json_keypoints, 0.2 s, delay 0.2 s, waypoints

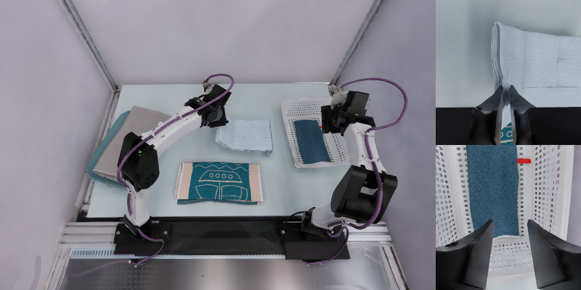R 369 -417 175, 67 -10 -73, 2 -99 15, 46. L 404 13 161, 61 -15 -78, 3 -98 22, 9. Camera -172 10 943, 51 1 -86, 0 -100 -2
{"right": {"points": [287.9, -405.3, 262.5, 368.1, -384.8, 169.6, 369.1, -449.9, 179.4]}, "left": {"points": [330.5, 31.7, 254.3, 404.4, -0.8, 164.4, 403.6, 27.4, 158.2]}}

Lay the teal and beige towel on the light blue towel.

{"right": {"points": [210.5, -321.4, 295.5, 288.5, -288.4, 204.4, 288.9, -354.2, 204.6]}, "left": {"points": [330.8, 121.4, 167.7, 414.1, 113.2, 81.0, 414.1, 133.5, 81.5]}}
